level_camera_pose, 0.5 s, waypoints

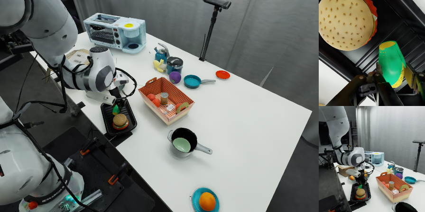R -229 658 564, 0 100 0, -92 0 40, 39. Camera 698, 0 75 66, 100 0 0
R443665391500600500408500540039

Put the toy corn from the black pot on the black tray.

R442667391501600501409501541000
